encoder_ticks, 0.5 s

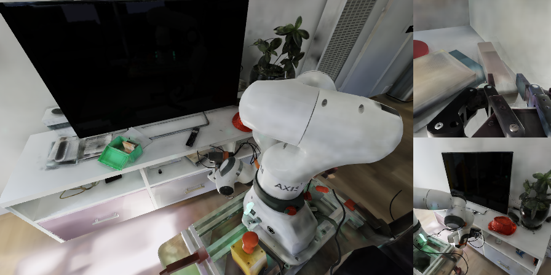R joints -60 101 22 -104 156 95 -31, 474 -173 45, 81 -49 -30, -52 -85 0, 36. Camera -129 297 898, 62 -38 -68, -52 -85 0
1361,3194,2299,869,3823,3125,1701,36

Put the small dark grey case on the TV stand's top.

1372,3152,2266,854,3764,3170,1727,0
